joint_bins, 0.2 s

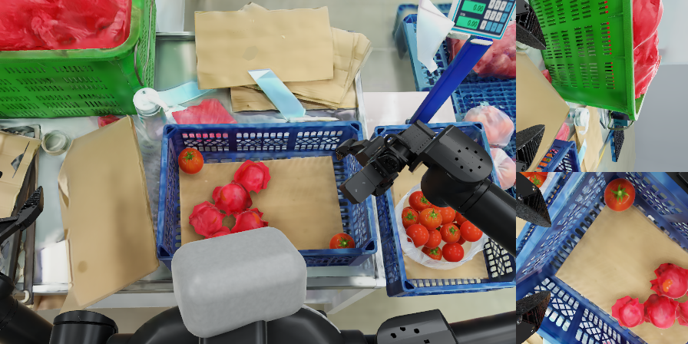R joints -76 -80 74 -125 2 2 74, 408 -257 426, 19 20 -96, 71 64 28, 82. L joints 0 10 60 -137 -10 57 -88, 377 455 509, 90 -34 -26, -35 -94 1, 92. Camera 12 -26 1397, 38 -1 -92, -2 -100 1

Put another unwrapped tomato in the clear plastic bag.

143 141 115 121 136 145 128 227 128 128 128 128 128 128 128 255
